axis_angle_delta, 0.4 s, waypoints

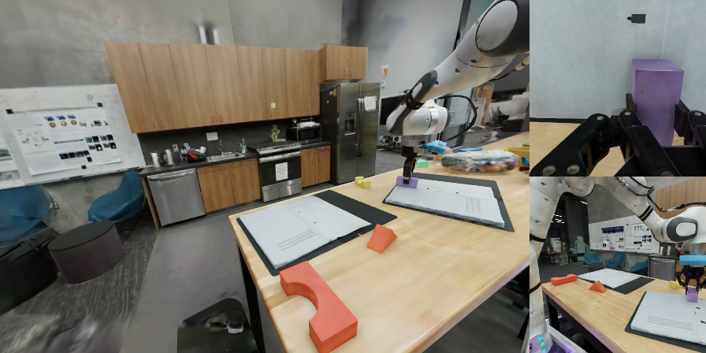R 451 -450 44, 3 -2 -100, -20 98 -2, 31. Camera 152 499 369, 81 -51 -30, -56 -82 -10

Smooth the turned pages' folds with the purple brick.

position: 3.8 2.3 3.0; rotation: 0.39 0.54 -0.75 3.1; gripper: 0.0
